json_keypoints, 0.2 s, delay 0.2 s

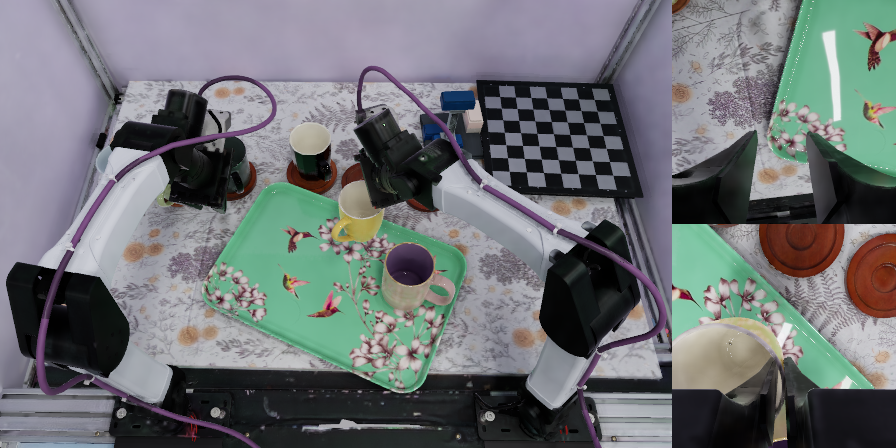R 350 -48 164, 59 20 -78, 33 -94 1, 7. L 325 246 172, 40 -8 -91, -18 -98 0, 35. Camera -176 4 948, 51 3 -86, 1 -100 -2
{"right": {"points": [279.2, -71.4, 257.9, 345.3, -35.3, 163.6, 354.2, -60.3, 163.9]}, "left": {"points": [276.9, 255.4, 281.8, 319.6, 218.9, 172.2, 329.5, 273.5, 171.9]}}

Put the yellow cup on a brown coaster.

{"right": {"points": [333.5, -91.0, 258.1, 398.1, -52.2, 164.2, 405.7, -70.7, 163.9]}, "left": {"points": [276.9, 255.4, 281.8, 319.5, 218.5, 172.2, 329.6, 274.0, 171.9]}}
